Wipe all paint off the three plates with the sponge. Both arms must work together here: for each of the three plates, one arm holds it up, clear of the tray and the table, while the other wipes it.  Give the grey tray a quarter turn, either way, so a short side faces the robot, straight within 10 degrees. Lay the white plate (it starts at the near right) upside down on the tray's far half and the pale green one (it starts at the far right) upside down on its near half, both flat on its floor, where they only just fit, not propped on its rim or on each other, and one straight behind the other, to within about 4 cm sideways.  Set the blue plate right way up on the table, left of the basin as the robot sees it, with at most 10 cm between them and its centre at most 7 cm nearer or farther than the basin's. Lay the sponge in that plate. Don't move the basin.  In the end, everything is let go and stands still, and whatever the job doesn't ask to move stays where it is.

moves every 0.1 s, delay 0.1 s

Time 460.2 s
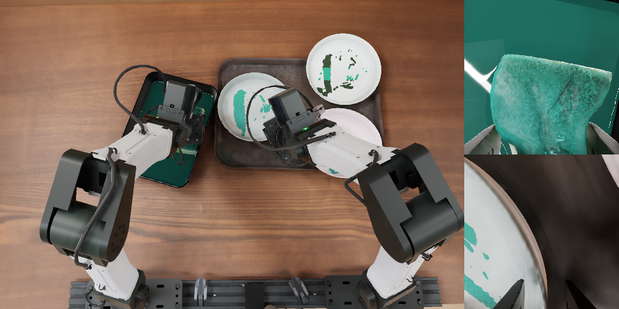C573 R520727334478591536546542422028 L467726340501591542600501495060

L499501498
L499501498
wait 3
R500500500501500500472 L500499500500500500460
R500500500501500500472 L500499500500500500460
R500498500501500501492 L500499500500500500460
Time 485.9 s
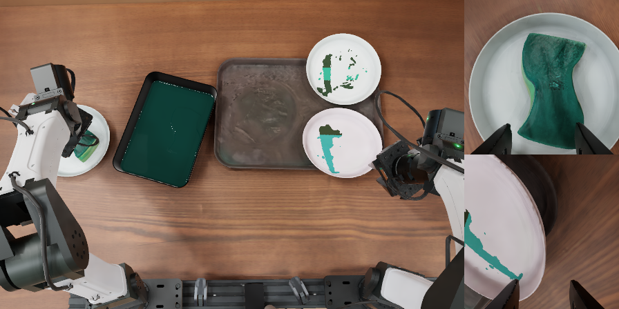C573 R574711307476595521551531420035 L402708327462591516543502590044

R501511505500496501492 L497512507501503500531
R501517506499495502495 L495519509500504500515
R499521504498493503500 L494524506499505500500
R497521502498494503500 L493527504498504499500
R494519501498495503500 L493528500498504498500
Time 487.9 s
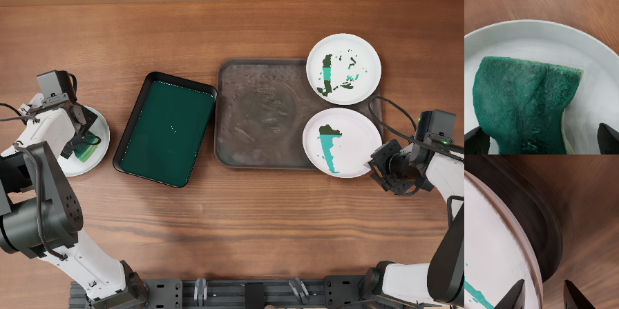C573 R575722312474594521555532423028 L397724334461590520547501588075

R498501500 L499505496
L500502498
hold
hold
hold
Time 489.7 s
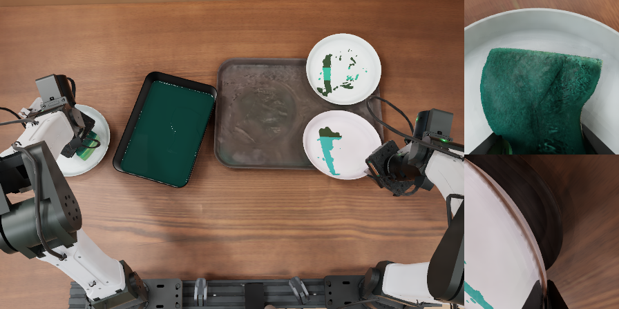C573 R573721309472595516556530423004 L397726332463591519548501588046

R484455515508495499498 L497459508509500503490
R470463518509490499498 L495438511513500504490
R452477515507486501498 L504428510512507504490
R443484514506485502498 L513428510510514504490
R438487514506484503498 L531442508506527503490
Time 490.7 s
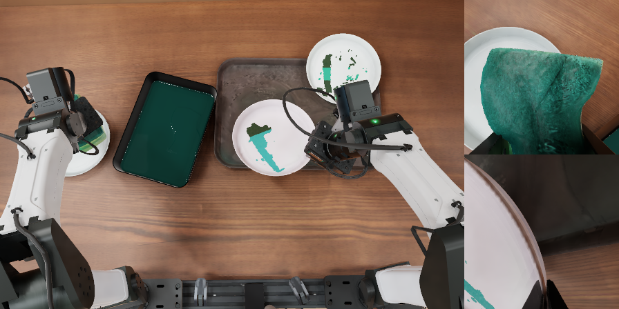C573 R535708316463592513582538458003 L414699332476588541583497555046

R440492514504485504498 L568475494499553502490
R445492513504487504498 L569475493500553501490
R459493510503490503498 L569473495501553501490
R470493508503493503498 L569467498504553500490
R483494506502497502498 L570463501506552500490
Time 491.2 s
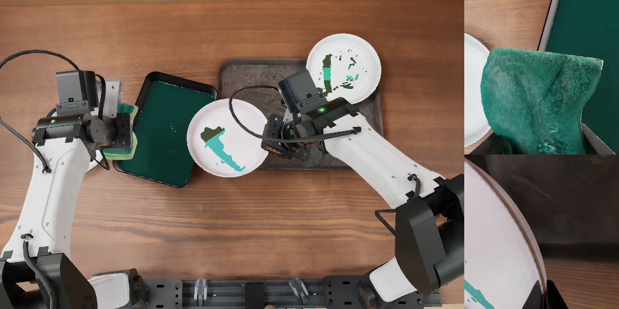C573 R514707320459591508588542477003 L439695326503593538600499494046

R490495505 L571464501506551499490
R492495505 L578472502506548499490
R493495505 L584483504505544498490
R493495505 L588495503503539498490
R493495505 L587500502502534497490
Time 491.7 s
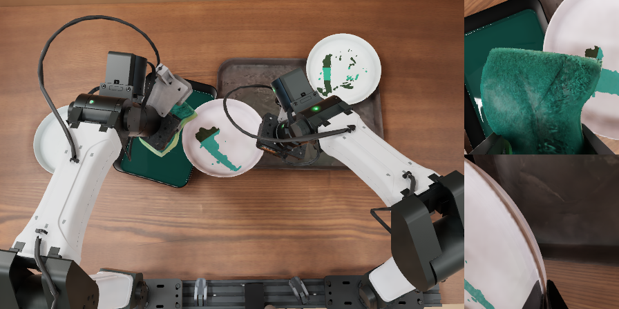C573 R512706320458591508588542479003 L468688327525592530577500437046

R495496503 L569505503502524497490
R497498501 L553509504503516497490
R498499501 L533507504503508497490
L522505502502505497490
L513501500501503498490
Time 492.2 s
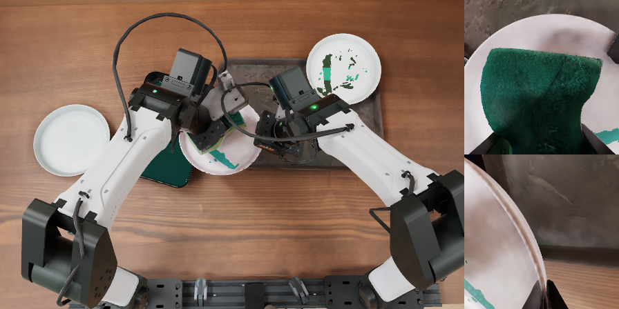C573 R511705321457590508588543480003 L489694328532592523558500419046

L510501497
L509500496
L509499497
L508499497
L508499497
L507499498
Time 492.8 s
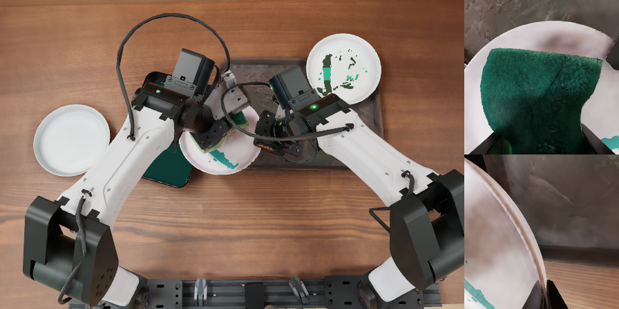C573 R510705321457590508588544480003 L490695328533592523557500418046

L505499498
L503499499
L502499500
hold
hold
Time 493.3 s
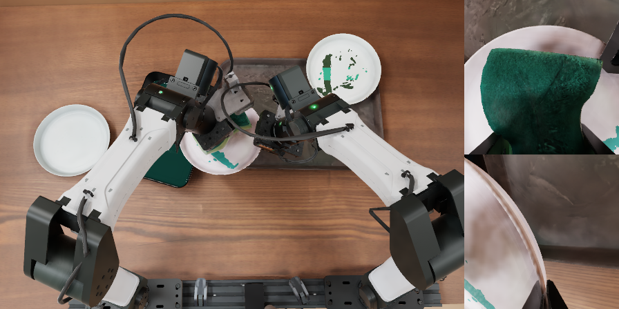C573 R510705321457590508588544480003 L492694328534591522556499417046

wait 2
L500508501
L499518500
L497529497
L495534495497499501490
L496525496
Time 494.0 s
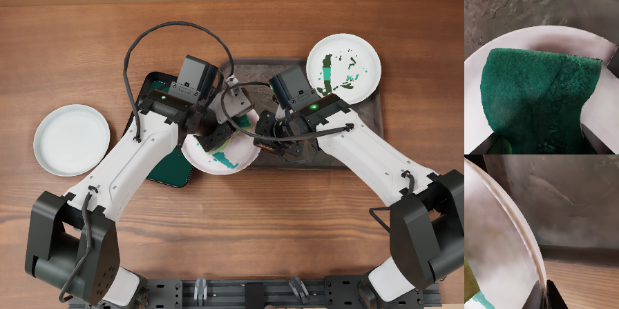C573 R510705321457590508588544480003 L492700328535590524556500417046

L496515496
L491510504497496500490
L486511511495492499490
R500498500 L480510511495490498490
R499497500 L473507512496487499490
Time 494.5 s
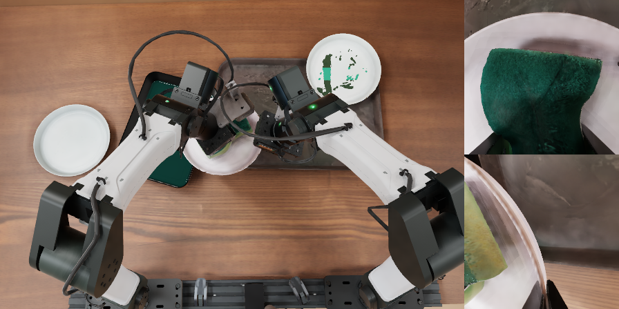C573 R511706321459591508588542479003 L492705329537590522557497418046

R499496499 L476504501498485502490
R499496499 L483505488499484504490
R499496499 L494505478500484505490
R499496500 L503504473500483506490
R499496501 L512505478498484505490
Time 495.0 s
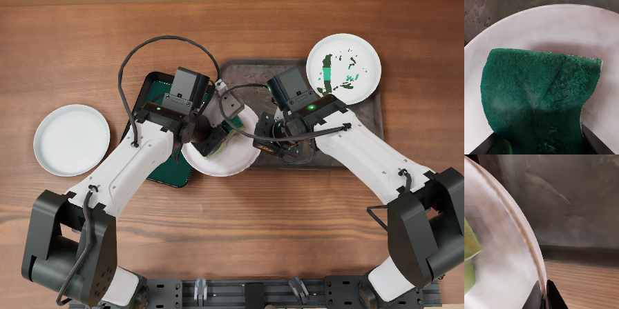C573 R511707320459591507589542480003 L490705328534590529567498426046

R499496501 L515505484497483503490
R498496501 L508505498497482502490
R498496500 L502505508498482502490
R498496500 L490505518498483502490
R499496499 L482504523499484502490
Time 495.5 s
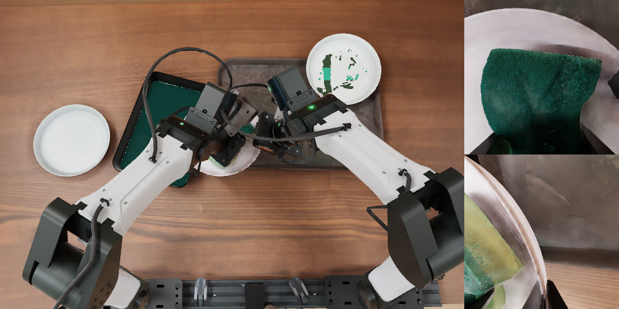C573 R511707321459591508589542480003 L496705325527591532578499437046

R498496498 L469504522498484500490
R498496498 L457504521498483499490
R499497498 L456505512497483500490
R499497498 L462506500497484502490
R499497498 L478506488498485504490
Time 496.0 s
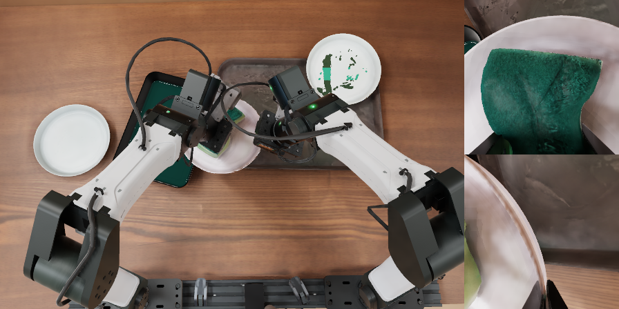C573 R511706321458590508588543478003 L489704331527590535586494449046

R500498499 L487506480499484506490
R502499502 L501507479499483507490
R502500503 L515508478499483507490
R501501503 L518508485497483505490
R499500502 L515508493497482503490
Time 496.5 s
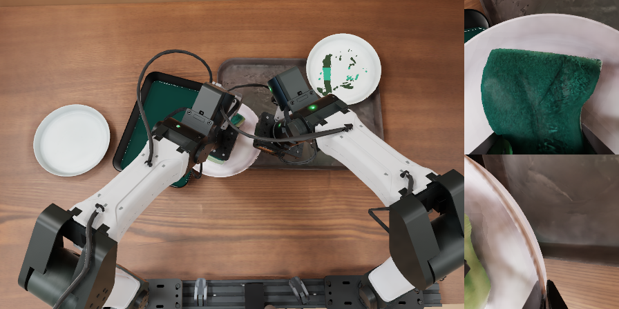C573 R510706320458590507588543481003 L491703327517590541592500461045

L505507506497481502490
L500506513498482501490
L487504513498481501490
R499500498 L477504510499480502490
R499500498 L473504508499481502490
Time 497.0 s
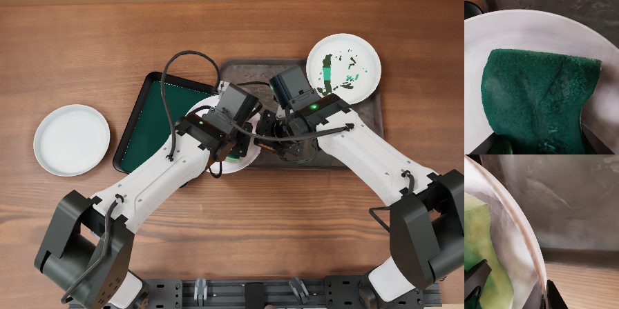C573 R511706321458590509588543479003 L495704328511590541597499477045

R499501498 L470505505499481502490
L468505502499482502490
L466505500499483503490
L466505498499484504490
L466506497499485505490
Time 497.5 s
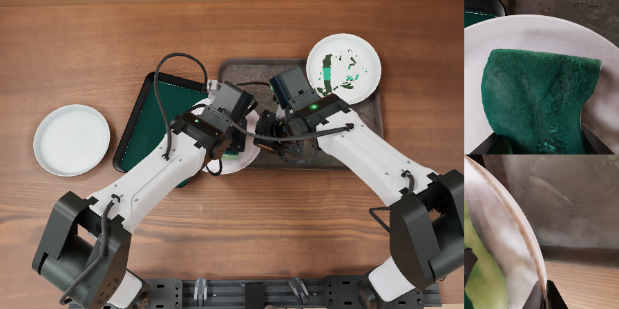C573 R510705321457590508587544479003 L492703329509590542599494491045

R501501500 L467507497498487506490
R502502501 L468508494498484507490
R503502501 L468508492498480507490
R503501501 L469508491498479508490
R503501501 L472508492499483507490
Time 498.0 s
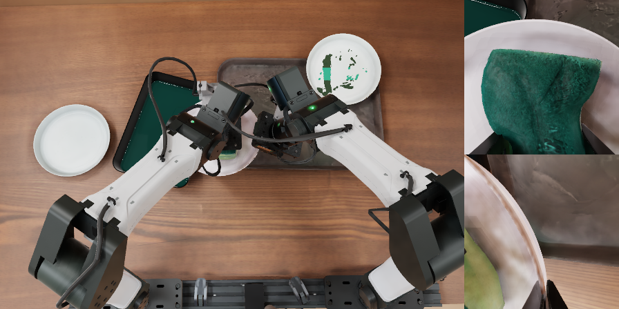C573 R509705320456590508588544480003 L489703329505590543600493503045

R503501502 L476507493499488507490
R503501502 L478507494499492507490
R503501502 L479507493498494508490
R503501502 L500500500500500500490
R503501502
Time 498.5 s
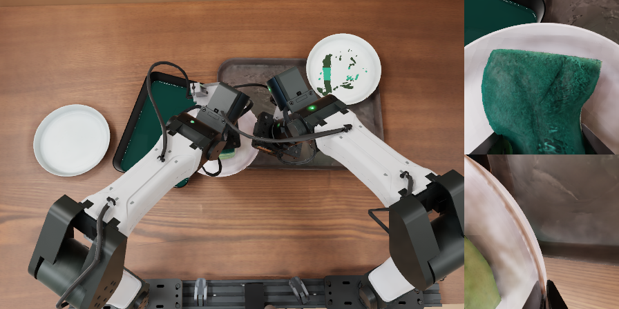C573 R509705320456590507588544481003 L487703329502590543599493512045

R503501502 L498501499
R502501502 L497501499
R502501502 L496501499
R502501501 L496501498
R501501501 L496501498
R501501501 L496501498
R501501501 L496501499
L497501499
L497501498
L498501499
L498501499
hold
L499484500504500498490
L499467500508500495490
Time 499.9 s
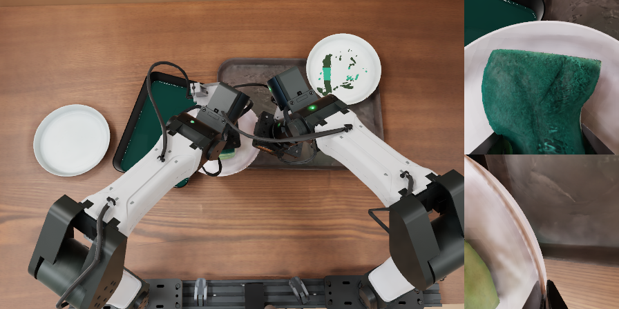C573 R510705320457590508588543481003 L487703329502590543599493512045

L496451501511500493490
R500502498 L495440505514500492490
R500503498 L483444505511505495490
R500503498 L470450506508508498490
R499503498 L455460503506517502490
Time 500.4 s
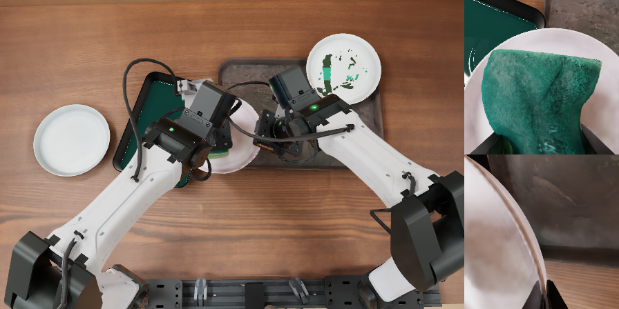C573 R510705321457590509587544480003 L483691326506588548599488509045

R499503498 L447469499505525505490
R500503498 L441478493503532508490
R500503498 L440489488501537510490
R500503498 L454494489501535509490
R500503499 L467494492503533507490
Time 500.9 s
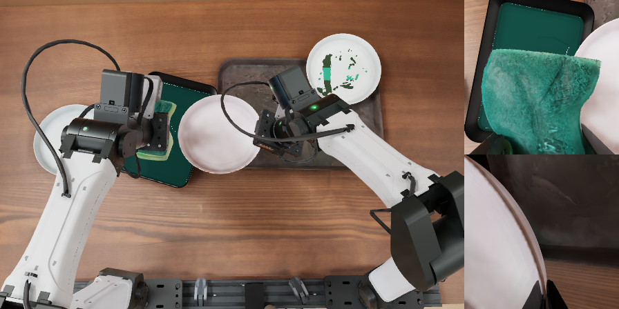C573 R510705321457590509587544480003 L456684322510590542599495487045

R500503499 L486491497505524504490
R500503499 L496489502507516502490
R500502499 L502488505507510500490
R500502500 L501489504506505499490
R500502500 L500489505505502499490
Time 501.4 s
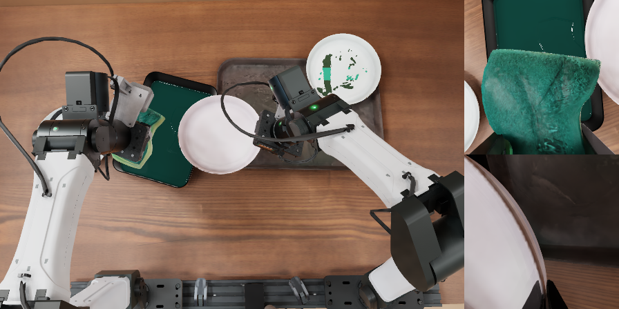C573 R510705321457590509587544480003 L450685320515591537593499464045

R500502500 L499489505505501499490
L499490505505500499490
L499491504504500500490
L500493504
L500496503
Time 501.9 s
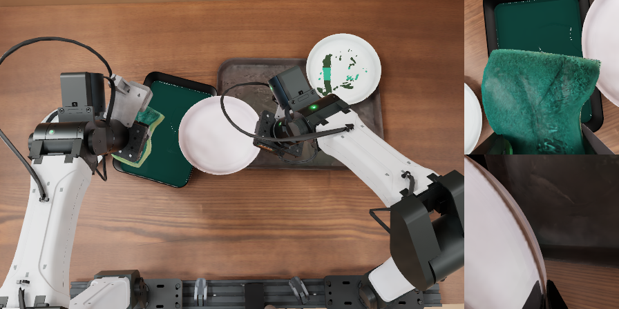C573 R510705321457590508588544480003 L450683320516590540593500463045

L500497503
L500497503
L500497502
L500498502
hold
hold
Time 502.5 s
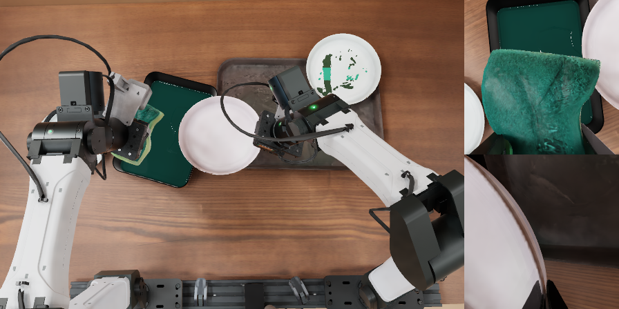C573 R510705321457590508588544480003 L450682321516590541593500463045

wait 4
R500490504505496502498 L492501500
R500480508509492504498 L485502499
R500471511515488506498 L475502499
R501462516520486508498 L471502498
R501456518526483508498 L477503497499503499490
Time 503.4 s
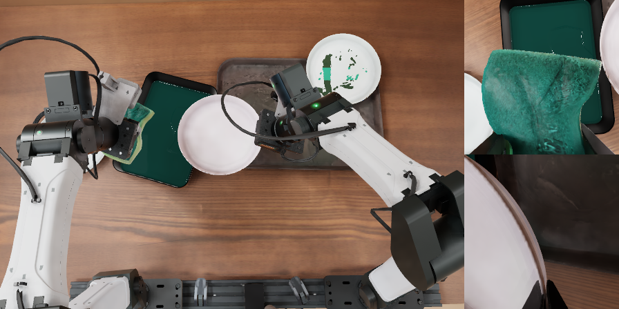C573 R510703323455589511588546489003 L444682321514589543594501466045

R501455518530482507498 L486504497499504499490
R502458517533481504498 L496503497498504498490
R504463514534481501498 L500503497498503498490
R507471511536482496498 L501503498498502498490
R508475511537483492498 L501504498
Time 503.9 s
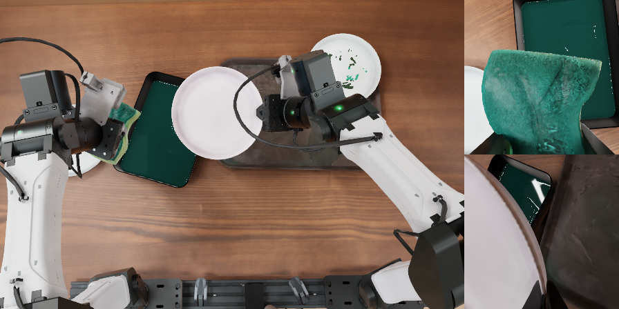C573 R509687333443575535582549529003 L438681321515589543593502464045

R510478513540485487498 L500504498
R512479515542488483498 L500504497
R514483516543491478498 L500503498
R514486516543494474498 L501502499
R513489516542497469498
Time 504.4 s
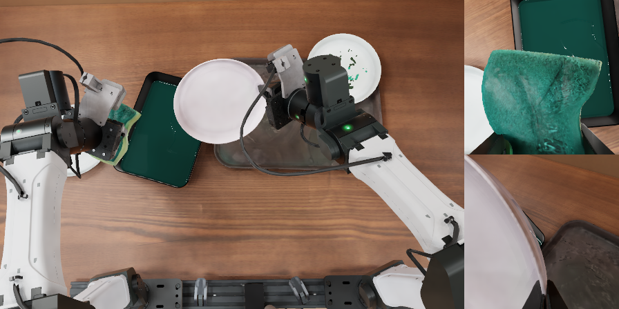C573 R511677342443554561578512562003 L438682321516589542593500463045

R512492515541499465498
R512495516540502462498
R514500517538506459498
R513510517533509456498
R514520516529513454498
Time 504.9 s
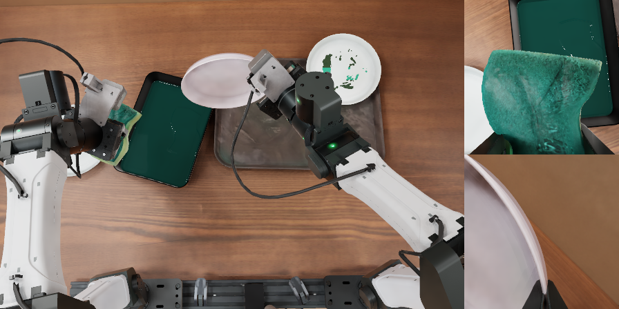C573 R510669351457528586568447551003 L439682321517590541593500463045

R513524515525515453498
R513525514522517453498
R513526512518518455498
R512526510516518457498
R510526508512518460498
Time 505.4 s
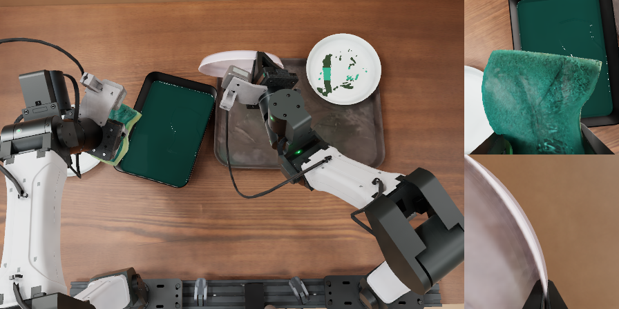C573 R510674358480509598534407515003 L439682321517590541593500463045

R508524507510517463498
R507522504506513475498
R507519502504509485498
R506514499502506493498
R504512498501504497498
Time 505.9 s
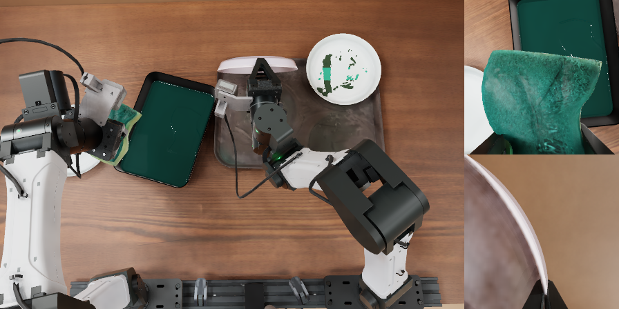C573 R511685361495502600501400502003 L439682321517590541593500463045

R503507498500503499498
R502503497
R502501497
R502500497
R502500497
R502501497
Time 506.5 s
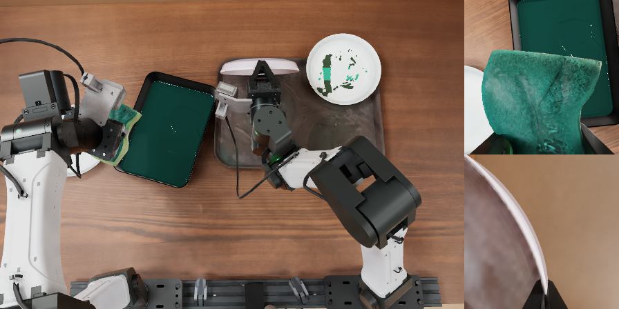C573 R511687361496502600498400501003 L439682321517590541593500463045

R502500497
R501501498
R501501498
hold
R501502499
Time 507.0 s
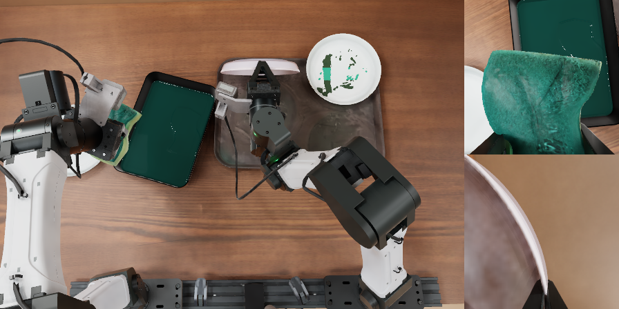C573 R511687361498501600499400501003 L439682321517590541593500463045

R501502499
R501502499
R501502499
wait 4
R499499493498502500540
R499498485495503500540
